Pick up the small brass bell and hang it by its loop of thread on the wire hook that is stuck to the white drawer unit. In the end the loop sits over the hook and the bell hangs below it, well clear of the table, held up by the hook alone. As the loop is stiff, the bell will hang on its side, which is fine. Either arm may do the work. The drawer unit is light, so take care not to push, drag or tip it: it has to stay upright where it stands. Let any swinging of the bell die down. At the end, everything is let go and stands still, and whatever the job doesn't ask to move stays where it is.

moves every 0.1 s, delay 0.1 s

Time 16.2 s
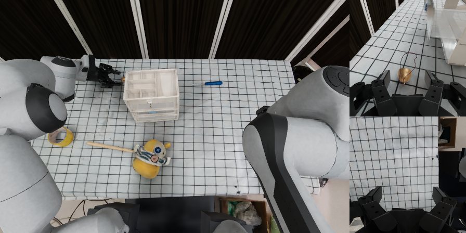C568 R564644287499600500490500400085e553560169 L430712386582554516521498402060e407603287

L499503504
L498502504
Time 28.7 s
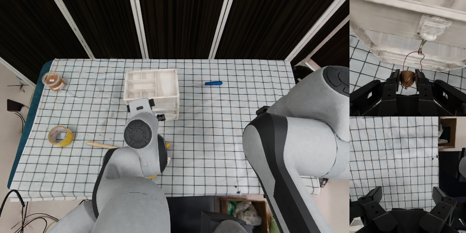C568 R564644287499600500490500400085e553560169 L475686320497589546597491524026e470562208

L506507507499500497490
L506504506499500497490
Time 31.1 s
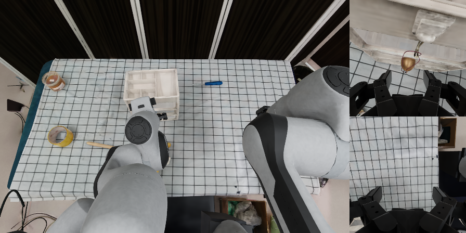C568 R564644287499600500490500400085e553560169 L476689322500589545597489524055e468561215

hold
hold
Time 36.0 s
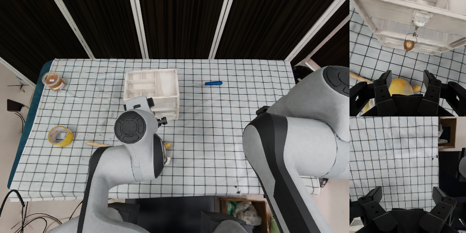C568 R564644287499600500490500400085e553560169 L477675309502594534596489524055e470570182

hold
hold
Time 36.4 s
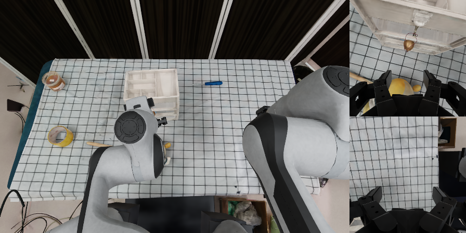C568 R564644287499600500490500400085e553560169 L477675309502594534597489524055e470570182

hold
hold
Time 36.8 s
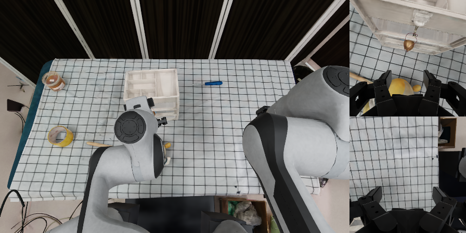C568 R564644287499600500490500400085e553560169 L477675309502594534597489524055e470570182

done
